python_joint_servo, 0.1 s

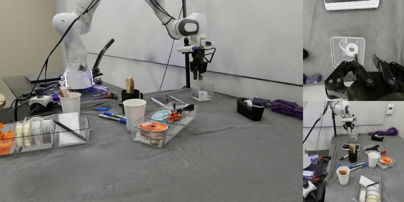R joints 37 39 19 -99 -25 135 -7, 412 534 112, 10 -5 -99, -96 26 -10, 44. Camera 1236 -448 353, -75 59 -29, 62 79 0
arm.servo_j([0.644, 0.681, 0.333, -1.721, -0.438, 2.357, -0.116])
arm.gripper.move(0.044)

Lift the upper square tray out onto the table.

arm.servo_j([0.673, 0.722, 0.298, -1.700, -0.482, 2.401, -0.076])
arm.gripper.move(0.004)
